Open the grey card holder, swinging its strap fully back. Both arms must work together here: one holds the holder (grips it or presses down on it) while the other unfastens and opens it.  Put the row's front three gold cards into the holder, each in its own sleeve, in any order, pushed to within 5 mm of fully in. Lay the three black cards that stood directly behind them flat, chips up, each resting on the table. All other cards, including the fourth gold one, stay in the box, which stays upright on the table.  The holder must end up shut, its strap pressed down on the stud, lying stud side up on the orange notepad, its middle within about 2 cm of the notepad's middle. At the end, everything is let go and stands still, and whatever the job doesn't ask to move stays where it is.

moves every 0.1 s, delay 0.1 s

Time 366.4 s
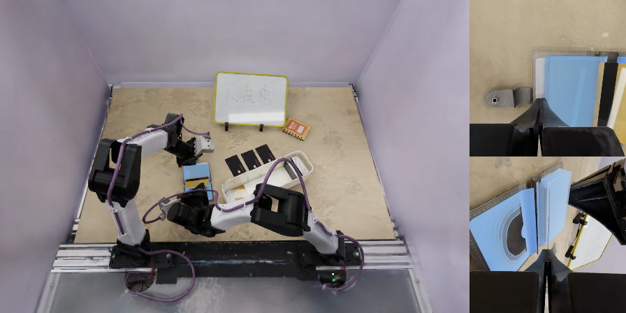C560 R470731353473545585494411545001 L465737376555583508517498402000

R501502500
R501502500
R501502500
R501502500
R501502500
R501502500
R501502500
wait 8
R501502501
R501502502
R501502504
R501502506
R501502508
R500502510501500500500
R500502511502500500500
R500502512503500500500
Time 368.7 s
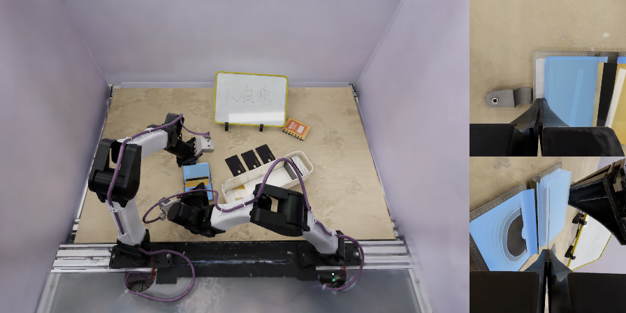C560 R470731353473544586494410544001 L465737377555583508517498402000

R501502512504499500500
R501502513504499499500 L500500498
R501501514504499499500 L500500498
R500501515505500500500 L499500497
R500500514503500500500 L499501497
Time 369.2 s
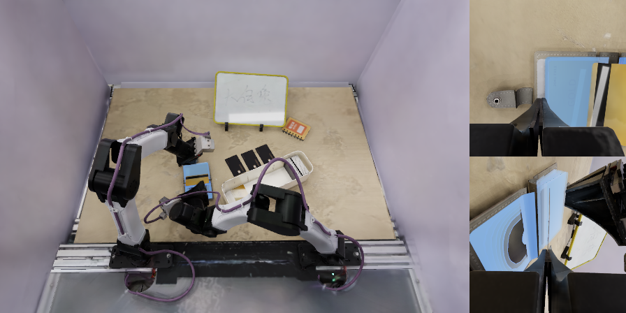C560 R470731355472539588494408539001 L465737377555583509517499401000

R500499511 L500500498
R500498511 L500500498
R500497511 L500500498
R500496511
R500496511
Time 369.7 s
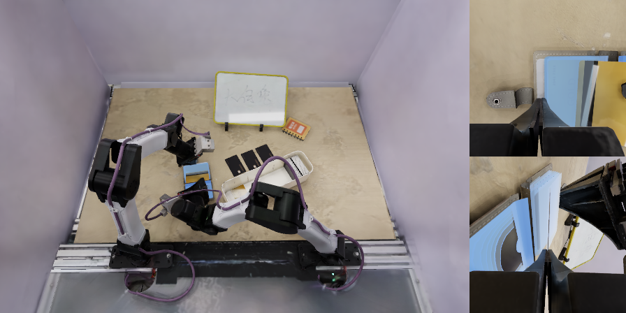C560 R470731358472537588494407537001 L465737377555583508517498402000

R499496510
R499496508
R499496507
R499496506
R499496506
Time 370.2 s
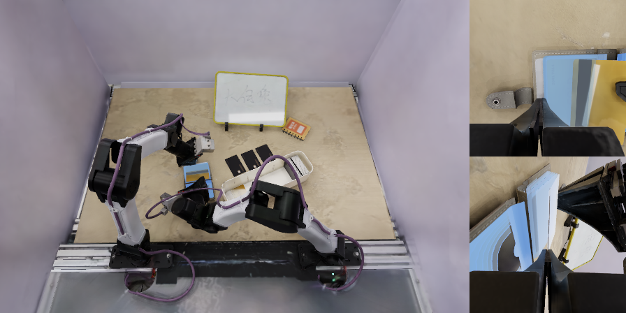C560 R470731359472537588494407537001 L465737377555583508517498402000

R499496506
R499496504
R499496503
R499496502
R499496502 L498491502498497499500
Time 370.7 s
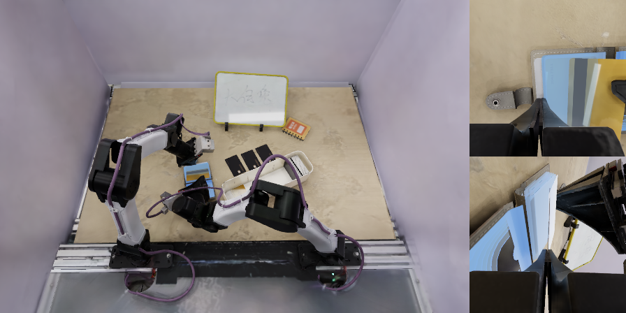C560 R470731360472538588494407537001 L465737377555583508517498402000

R499496502 L496482504496494499500
R499496502 L490469497491494498500
R499497501 L487460490488495497500
R498497499 L485462487488497496500
R499497499 L486468475488498495500
R498497498 L489475466488499495500
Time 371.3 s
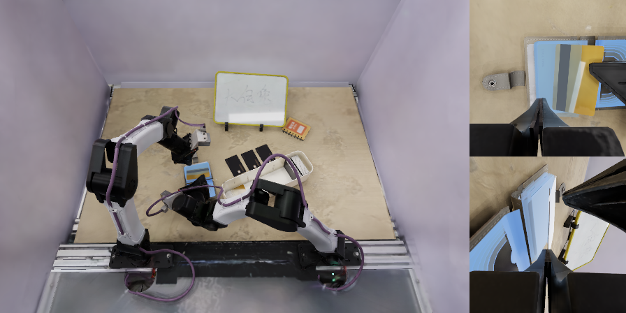C560 R470731361472538588494408538000 L461728373556583498523482404000

R499497499 L492480466490501495500
R499497499 L497487465493501495500
R499497499 L501493464496501496500
R499497499 L504497462498501497500
R499498499 L507496465500501497500
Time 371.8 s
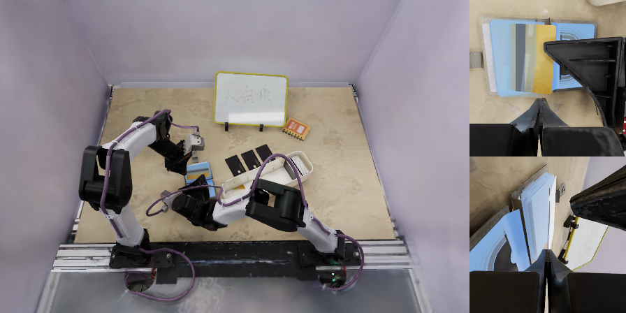C560 R470731361472538588493408538000 L459725359558581488523470407000

R499497499 L509501479502500497500
R499498499 L512508491503500496500
R499498499 L514513502503499497500
R499498499 L516516510504499497500
R499498499 L514513513505499497500
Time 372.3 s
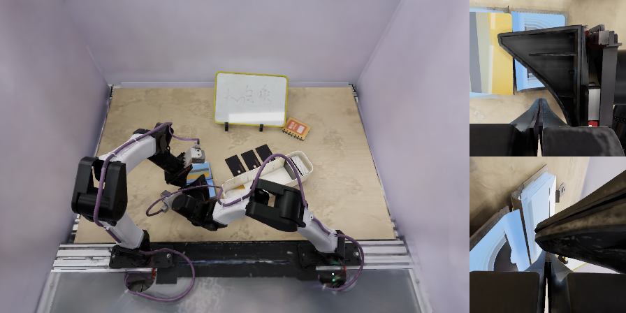C560 R470731361472538588493408538000 L461727349558580485522468408000

R499498499 L510513512504499497500
R500498500 L505510512503499497500
R500498500 L504507512503499497500
R501500499500500500514 L504505511502500497500
R501501497500500499510 L505503510502500498500
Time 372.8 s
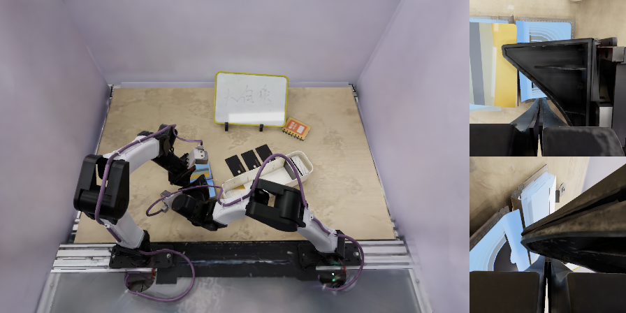C560 R470731361472538588493408538001 L463730350558580486522469408000

R502500495500500499508 L505502510502500498500
R502499494 L504501510503500498500
R503496490 L504501511503500498500
R503493485 L504500510503500498500
R504490478 L504500509503500498500
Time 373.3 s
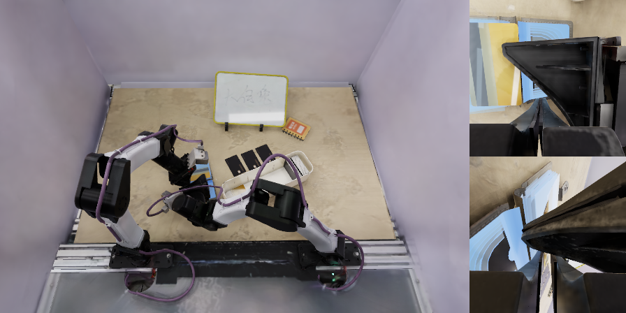C560 R471732360473539588492408539010 L463731351559580486522468408000

R506486473 L503498507503500498500
R502486464498497502490 L502493502
R497486458496494503490 L501488499
R495487464496494504495 L500487497
R499496462498496503500 L501484506505500501525
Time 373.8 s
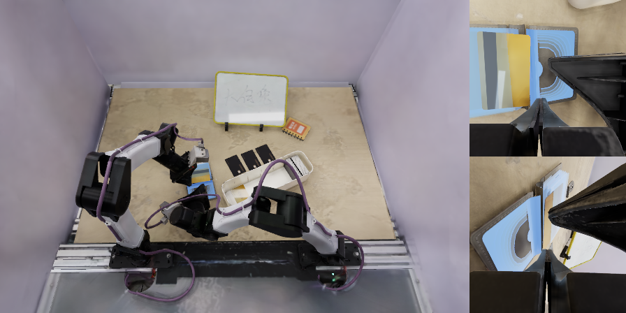C560 R470730348469541586490409541000 L464730353560579488521470407000

R505506463 L502481514510500503525
R509511463 L502479519513500503522
R509513467 L504487523516499505532
R509513474 L504496523516499506530
R510514481 L503504522515499507523
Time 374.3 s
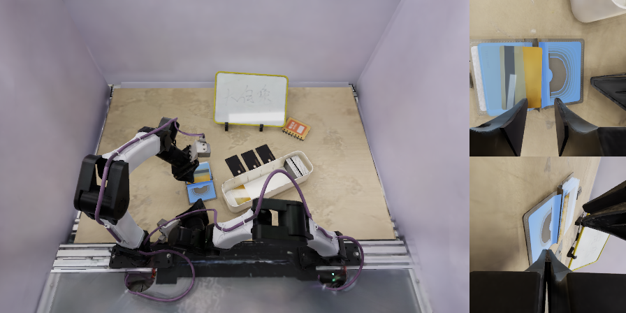C560 R469732337465542584491410542000 L467726358561579495520479404042

R511515487501502498500 L500505518512498506500
R511514492501502497500 L498506515510498506525
R510512495501501497500 L497506512508497506525
R509509497501501497500 L497507509507498506519
R508507497502501497500 L498508508506498506500
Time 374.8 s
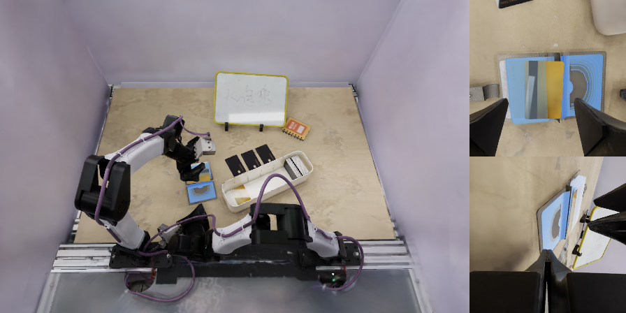C560 R470734334466542584493410543000 L470726366559580506520492402080

R508507497502500497500 L497509507505498506500
R508507497502500497500 L496510506503498505508
R507507497501500497500 L496512504502498505508
R503504497 L495512502501497505507
L494510501500497505500
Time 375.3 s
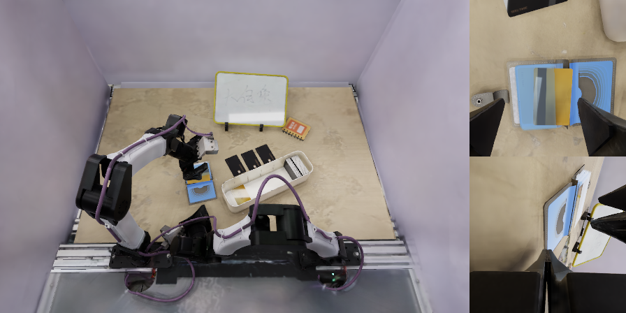C560 R472736333467542584491410542000 L471726368559580509520496402087

L493509500500498505500
L492509499500498505500
L492508499500498505500
L492508499500498505500
L493507498500498504500
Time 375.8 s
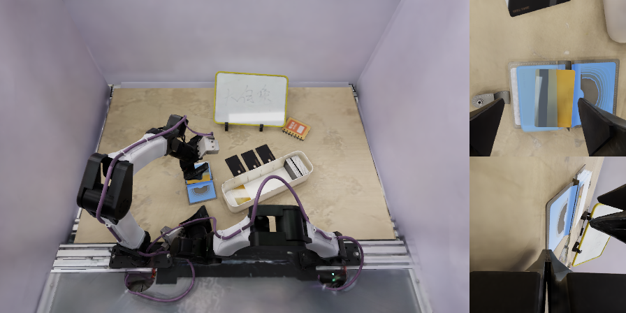C560 R472736333467542585491409542000 L471727368557581510521497402088

L495506498500499503500
L497504498
hold
hold
hold
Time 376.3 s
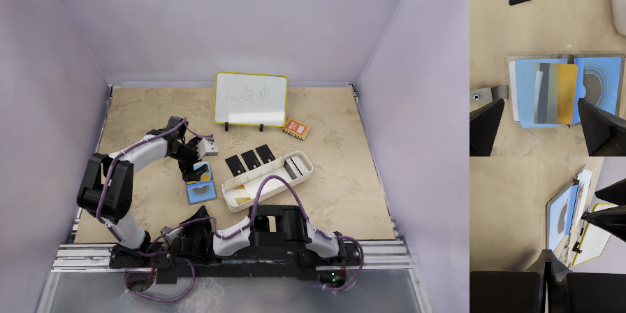C560 R472736333467542585491410542000 L469729368555583510523497403088

L501499499
L501499499
hold
L501498500
L501498500
L501498500
L501498500
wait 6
L503503497505499501500
L504506495510498502500
L503506495511497502500
L501505503510497502500
L499502513508496501500
